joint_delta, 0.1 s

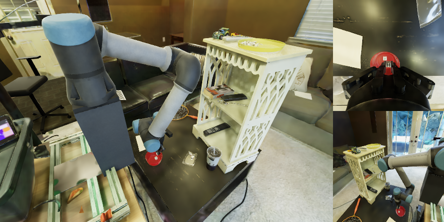R joints -187 21 104 -208 -92 -13, 261 95 94, -12 -2 -99, 10 -99 1, 15. Camera -8 -514 907, 40 71 -58, 86 -51 -3

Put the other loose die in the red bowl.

R521515509498496477486
